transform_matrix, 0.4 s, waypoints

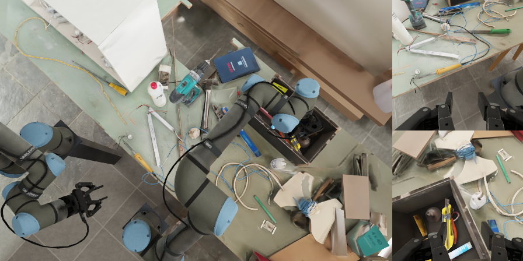R 745 -520 234, -18 -39 -90, -91 41 0, 58. L 28 -85 231, 58 -21 -79, -40 -91 -6, 44. Camera 324 -338 1374, 13 12 -98, 68 -74 0
right matrix: -0.366 -0.914 -0.176 0.745 -0.825 0.406 -0.393 -0.520 0.431 0.001 -0.903 0.234; gripper: 0.058
left matrix: 0.708 -0.405 0.579 0.028 -0.354 -0.913 -0.206 -0.085 0.611 -0.059 -0.789 0.231; gripper: 0.044

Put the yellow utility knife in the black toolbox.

right matrix: -0.369 -0.913 -0.171 0.745 -0.825 0.407 -0.393 -0.520 0.428 -0.004 -0.904 0.238
left matrix: 0.708 -0.405 0.579 0.028 -0.353 -0.913 -0.206 -0.085 0.611 -0.058 -0.789 0.231
